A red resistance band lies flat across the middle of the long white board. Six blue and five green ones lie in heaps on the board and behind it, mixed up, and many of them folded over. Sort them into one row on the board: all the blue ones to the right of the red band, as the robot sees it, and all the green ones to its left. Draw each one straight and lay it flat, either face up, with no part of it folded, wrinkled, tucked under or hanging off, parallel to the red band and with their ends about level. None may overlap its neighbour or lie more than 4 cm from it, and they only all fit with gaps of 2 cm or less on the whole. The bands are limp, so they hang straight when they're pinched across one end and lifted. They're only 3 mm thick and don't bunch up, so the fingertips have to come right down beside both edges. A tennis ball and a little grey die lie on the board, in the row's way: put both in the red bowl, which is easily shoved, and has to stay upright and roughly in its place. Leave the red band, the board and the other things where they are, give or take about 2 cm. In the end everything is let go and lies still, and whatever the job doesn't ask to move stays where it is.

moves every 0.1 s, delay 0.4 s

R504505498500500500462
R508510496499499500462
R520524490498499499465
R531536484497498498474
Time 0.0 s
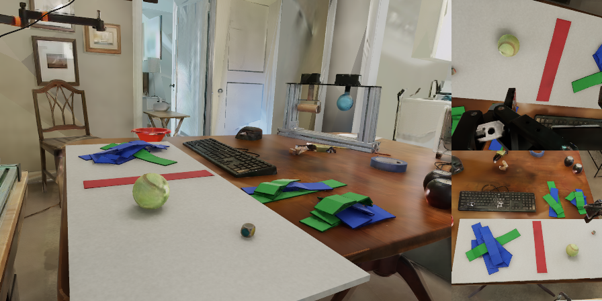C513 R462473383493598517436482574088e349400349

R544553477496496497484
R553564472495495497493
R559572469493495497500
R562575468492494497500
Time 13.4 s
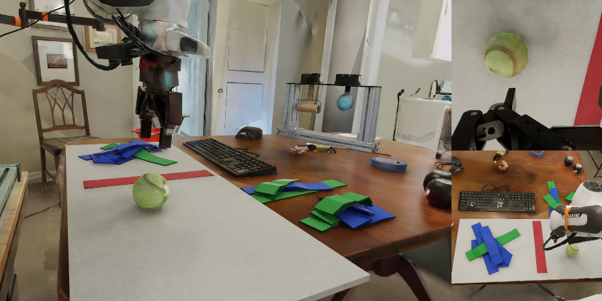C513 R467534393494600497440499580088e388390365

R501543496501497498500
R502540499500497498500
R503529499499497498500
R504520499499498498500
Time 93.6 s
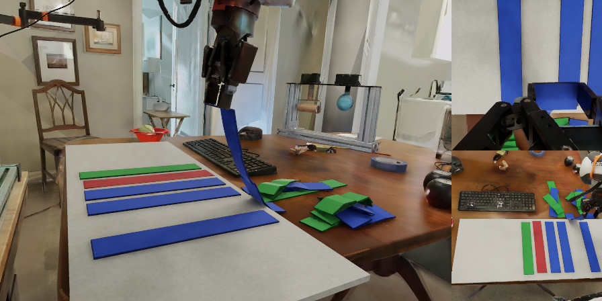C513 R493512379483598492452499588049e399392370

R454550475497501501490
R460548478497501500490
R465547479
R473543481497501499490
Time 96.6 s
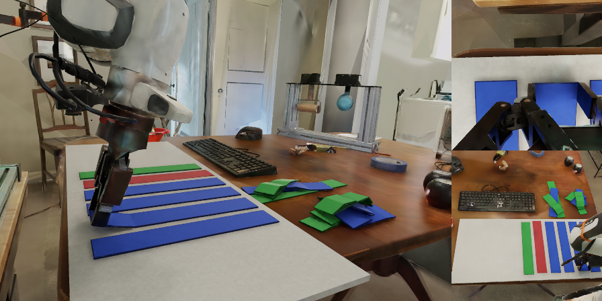C513 R453554358473595486454500589049e406394372

hold
R500499499499500501514
R500499499499500501509
R500499499499500501509
hold
R498495499499502501500
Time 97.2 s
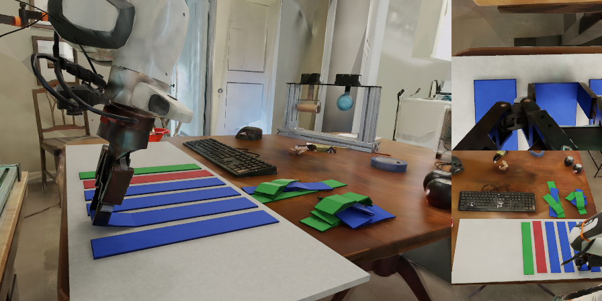C513 R453554359473595486453500589049e406394372

R498490499499503500500
R502480503497509498500
R506471507496513496500
R517465518494522494509
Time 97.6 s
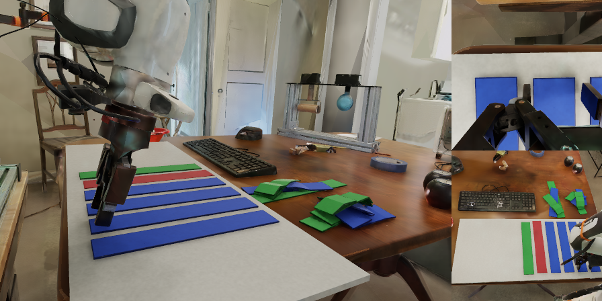C513 R454554359473595486453500588058e406394372

R526462527493528491509
R539470539491536489506
R548479548489541488500
R554489555488545488500
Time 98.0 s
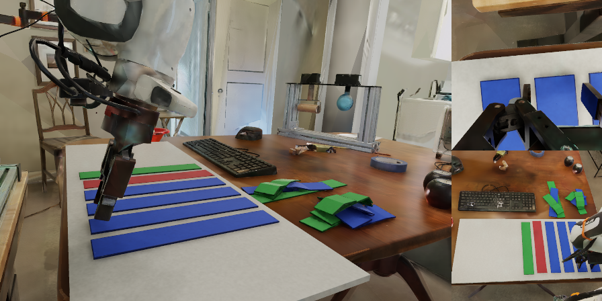C513 R455550359473595484462504593059e403393371

R558496556487547489500
R560502555487548490500
R562505553487549490500
R564506551488549490500
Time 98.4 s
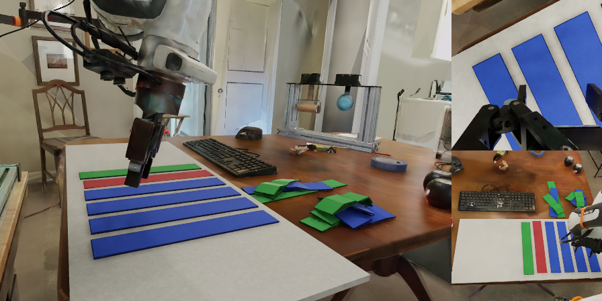C513 R467542370479597486500514599067e400392371

R565506551489550489500
R565506552490550489500
R565506552490550489500
R565506553491550489500
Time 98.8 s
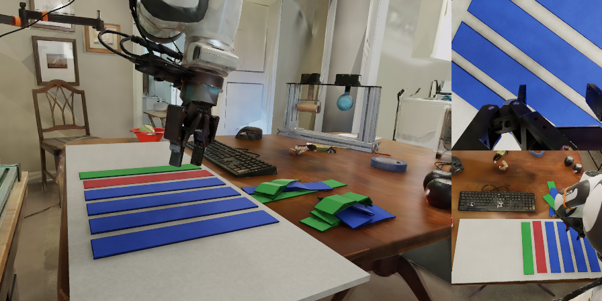C513 R485540389485598485549520585067e408395382

R566506553492550488500
R567507553493550488500
R568507551493550488500
R568507549494550488500
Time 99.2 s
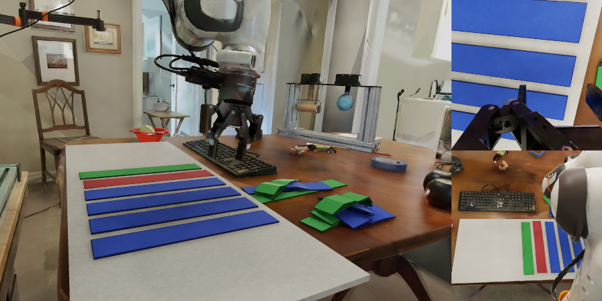C513 R504540406490598484587517547067e418403396

R568508548494549487500
R560515541495543489500
R553522535496537491500
R539533523496527494500
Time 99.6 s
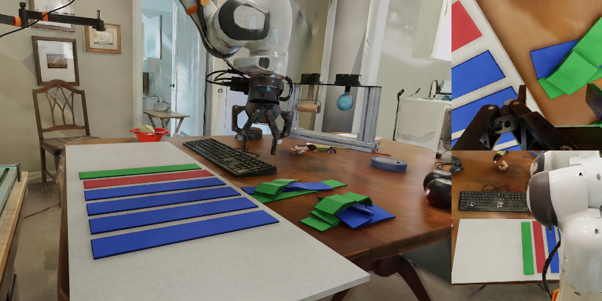C513 R522540424495598483600505497067e425414409

R530541513497519496500
R520544503498512498500
R513544496499507500500
R510535494501504500500
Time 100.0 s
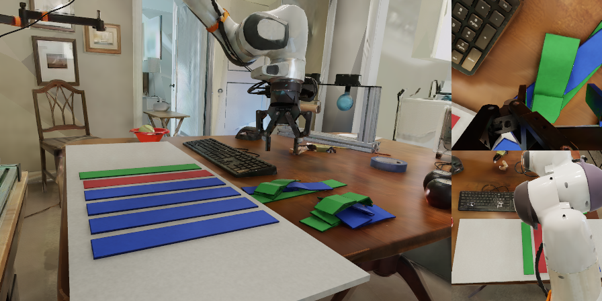C513 R537543438499598481590492456067e432430419

R509527494502503500500
R509516496503503499500
R508510497503503499500
R507505498503503500500
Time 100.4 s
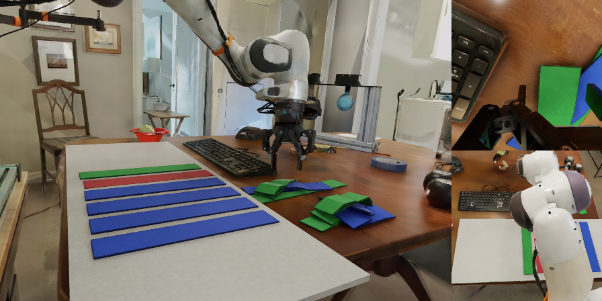C513 R541556441499597478584488447067e437442424

R506504498503502500500
R505504498503502500500
R504504497503503500500
R504504497503503500500
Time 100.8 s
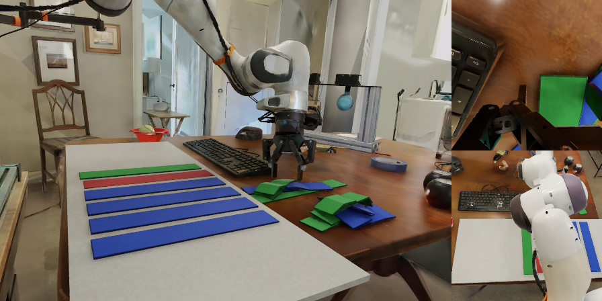C513 R542560441500597477584488447067e438446424

R503504497503503500500
R503503497503502500500
R503502498
hold
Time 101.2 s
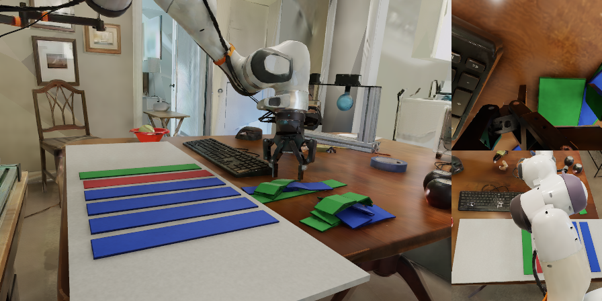C513 R543560441500597477584488447067e438446424

hold
R499499502
R498499501
R498499500
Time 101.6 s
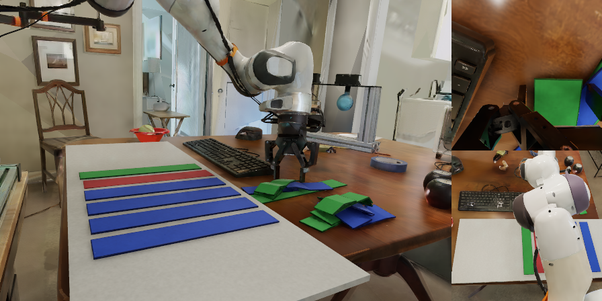C513 R544562440499598479583489445067e440447423

R498499499
R498498499
R498498499
R498498499
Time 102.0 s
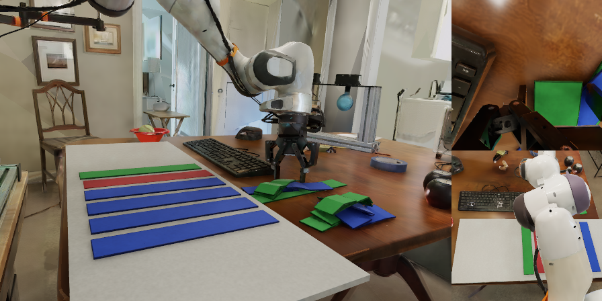C513 R544562440499598480583489445067e440447423

R498499499
R498499499
R498498499
R498499499
R498499499
R498499499
R499499499
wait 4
R501500499499500500469
R501500499499500500469
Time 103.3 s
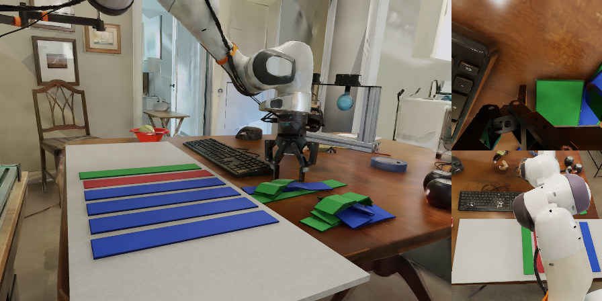C513 R543561440499598480583489445067e440446423

R501499499499500500472
R500497499499500500482
R499498500500500501487
R499499500500500501487
R499499500500500501487
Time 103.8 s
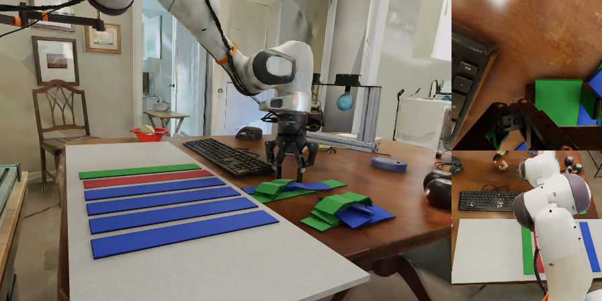C513 R544561440499598480583489445052e440446423

hold
R499496500
R499493500
R498483499500499501490
R497475498
R493462495501497501490
R490452493502496502490
R487439489503496503490
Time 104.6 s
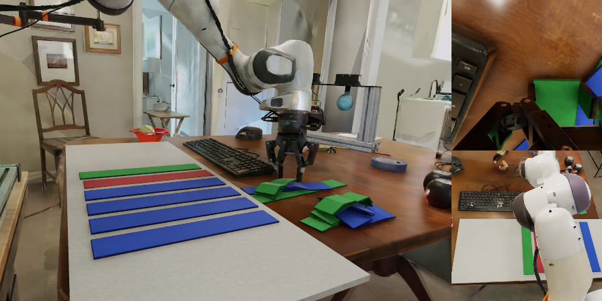C513 R544560440500598480583489445049e439445423

R484429486504495503490
R481418483504494503490
R478410481505493503490
R476405480506492503490
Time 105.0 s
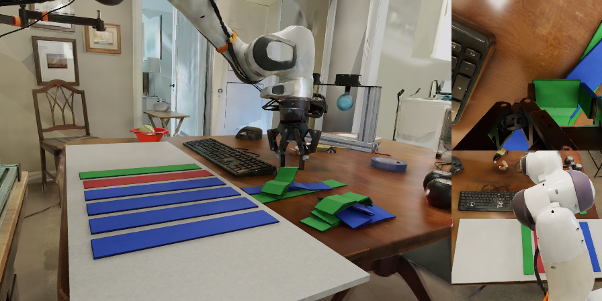C513 R544551440501598482583489446049e437439421

R474403480506492503490
R474405481506490503490
R474408482506489502490
R474418488505484502490
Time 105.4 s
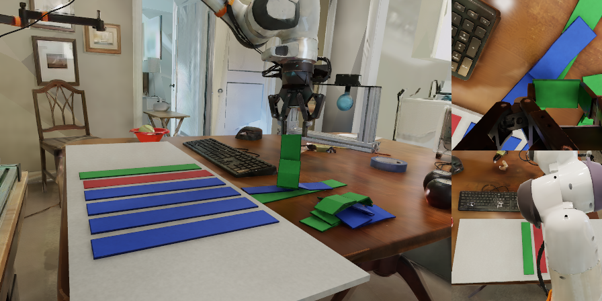C513 R542527436501599487586492450049e431424415

R474426493504479502490
R473439501503472502490
R473449507502466501490
R471462517501459501490
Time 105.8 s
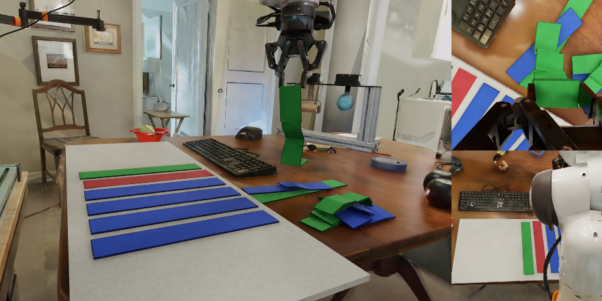C513 R537498431501600494591497458049e422410405

R470470523500453500490
R468481531499446500490
R467489535499441500490
R466495538498437500490
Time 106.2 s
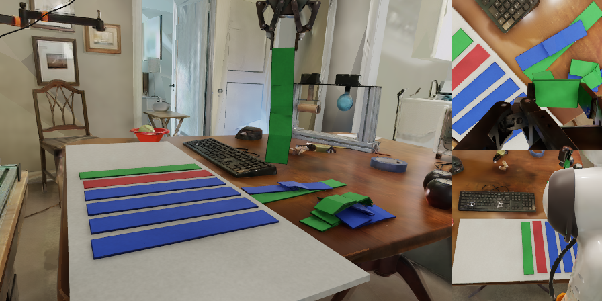C513 R530480432500600500599500485049e415402397

R467498539498435499490
R469498539498434498490
R471498539499434498490
R474499538499436497490
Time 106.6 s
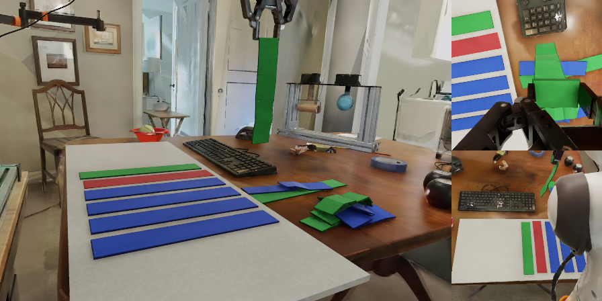C513 R520475443499600501592500540049e410399394

R476500537499437497490
R479507533499443497490
R482512530499448497490
R485521524500456497490
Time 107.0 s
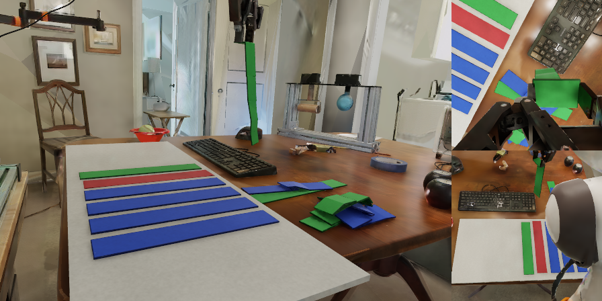C513 R508476457497600500545501589049e407397395

R487527519500461497490
R487531510499470497490
R486533504499476497490
R483534496499485497490
